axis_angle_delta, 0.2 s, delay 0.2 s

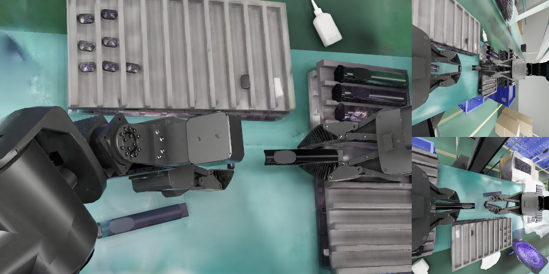R 234 -200 106, 1 50 -86, 100 1 1, 20. L 228 -79 98, 2 -82 -57, -100 -2 -1, 20. Camera 146 199 748, 16 -36 -92, -6 -93 35

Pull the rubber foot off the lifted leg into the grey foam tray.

right position: -0.3 -0.3 -0.2; rotation: -0.41 0.90 -0.10 0.5; gripper: 0.0
left position: 0.0 0.2 0.0; rotation: -0.55 0.15 -0.82 0.1; gripper: 1.4
